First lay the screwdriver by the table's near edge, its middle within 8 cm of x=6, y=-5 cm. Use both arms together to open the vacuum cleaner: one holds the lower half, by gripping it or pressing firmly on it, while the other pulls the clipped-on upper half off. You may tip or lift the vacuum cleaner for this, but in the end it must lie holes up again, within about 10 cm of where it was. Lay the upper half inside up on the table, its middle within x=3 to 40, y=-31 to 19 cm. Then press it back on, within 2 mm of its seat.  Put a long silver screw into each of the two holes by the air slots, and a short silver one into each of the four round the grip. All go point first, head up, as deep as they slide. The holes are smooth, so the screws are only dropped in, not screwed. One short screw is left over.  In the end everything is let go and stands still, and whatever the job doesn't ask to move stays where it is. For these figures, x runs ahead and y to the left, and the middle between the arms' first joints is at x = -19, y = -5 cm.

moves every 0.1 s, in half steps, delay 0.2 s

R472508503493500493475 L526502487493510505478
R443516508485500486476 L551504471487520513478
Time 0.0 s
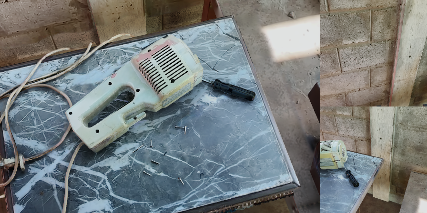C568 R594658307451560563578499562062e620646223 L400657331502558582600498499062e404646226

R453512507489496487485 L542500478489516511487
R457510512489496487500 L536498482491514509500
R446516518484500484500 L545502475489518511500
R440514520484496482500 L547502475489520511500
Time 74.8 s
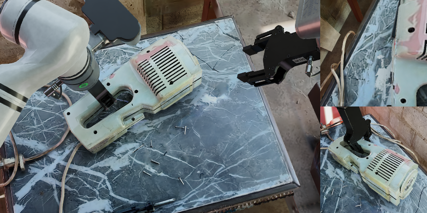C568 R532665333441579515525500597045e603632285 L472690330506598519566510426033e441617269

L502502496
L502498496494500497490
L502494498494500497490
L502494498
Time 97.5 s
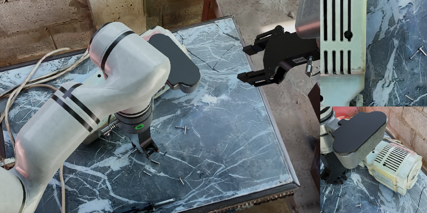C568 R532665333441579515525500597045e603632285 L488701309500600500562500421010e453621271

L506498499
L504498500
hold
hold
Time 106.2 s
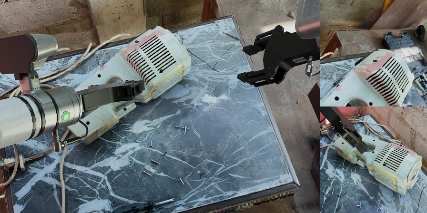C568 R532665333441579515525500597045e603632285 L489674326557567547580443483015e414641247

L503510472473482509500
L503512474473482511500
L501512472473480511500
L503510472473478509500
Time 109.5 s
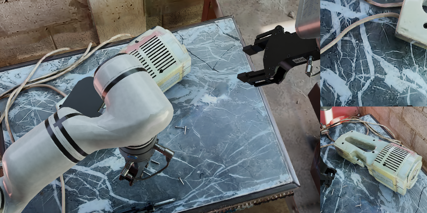C568 R532665333441579515525500597045e603632285 L489699298500600500550500587015e447625269

L500514498
L502512500
L502508500
L502508500
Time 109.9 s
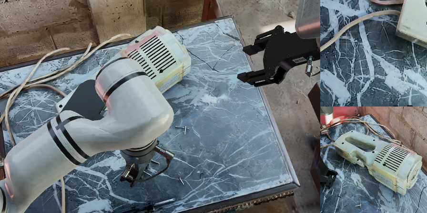C568 R532665333441579515525500597045e603632285 L489701298500600500550500587014e447626269

L502508500500500500486
L502506500500500500487
L498504496498500500495
L500502496
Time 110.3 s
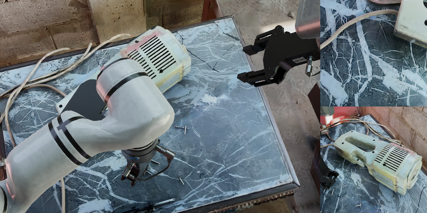C568 R532665333441579515525500597045e603632285 L490701299500600500550500587003e447627269

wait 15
L500482498504510496498
L500460498509520491498
L491458507515528488498
L482468514517530488498
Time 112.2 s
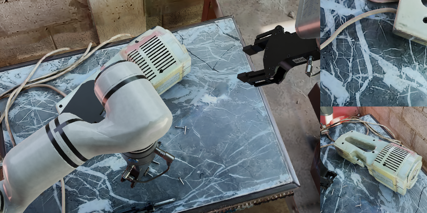C568 R532665333441579515525500597045e603632285 L490698298503600503556496583003e443627268

L478476518519528488498
L476478520522528486498
L472480519523528488498
L470482521523526488498
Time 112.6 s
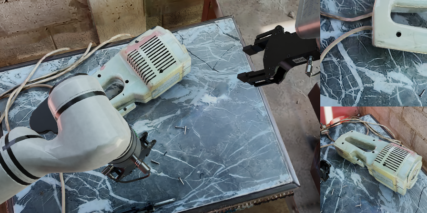C568 R532665333441579515525500597045e603632285 L487692300515598514573480565003e432627264

L472484521525526489498
L472486521525524489498
L472486519525524489498
L472486519527522491498
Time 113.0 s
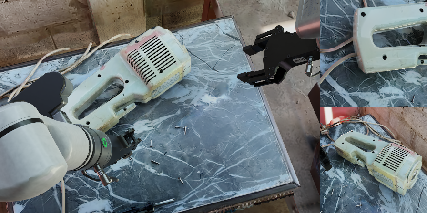C568 R532665333441579515525500597045e603632285 L483689304527592527582463543003e419631256

L470486517529520491498
L472486515529520491498
L470490515529520493498
L474490515529520493498
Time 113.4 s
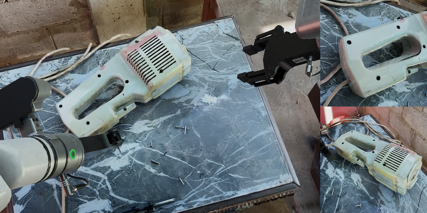C568 R532665333441579515525500597045e603632285 L478686308539583540585451518003e409637243

L474490515529518491498
L474490515531516491498
L472492515531514493498
L474492515531514493498
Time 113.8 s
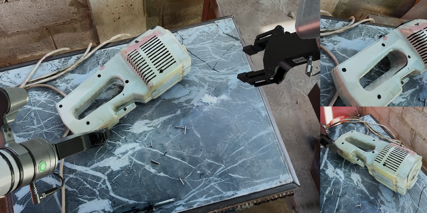C568 R532665333441579515525500597045e603632285 L474683311550571550584447491003e404644229

L474492515531514493498
L474492517531512495498
L474492517533510495498
L474492517533510495498
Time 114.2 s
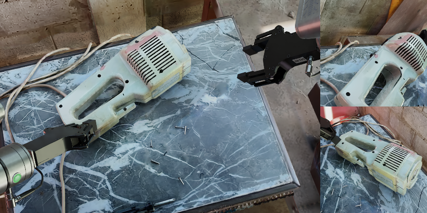C568 R532665333441579515525500597045e603632285 L469681315559556559580450467003e404651217

L472494517533510495498
L474492519534510498498
L476492518532508497498
L476492518532508497498
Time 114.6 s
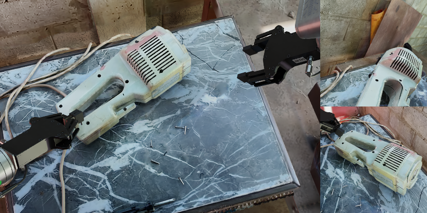C568 R532665333441579515525500597045e603632285 L464679319565539566576463447003e409658212

L474494517534508500498
L476494518532506501498
L489494511518502500498
L491496511518504500498
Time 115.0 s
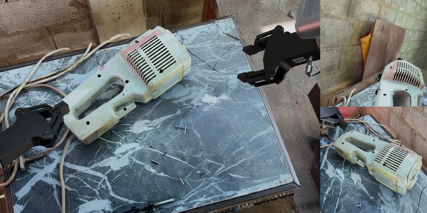C568 R532665333441579515525500597045e603632285 L458678322568523569573480435003e414663213

L487496513526506505498
L487498513520502502498
L497502506516502500498
L500508504514502501498
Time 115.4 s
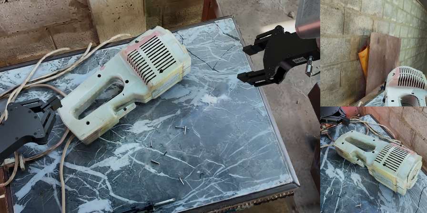C568 R532665333441579515525500597045e603632285 L455678324569514571572492431003e417665216

L500512502512502501498
L500508504512502501498
L500510504510500501498
L502502502506500501498
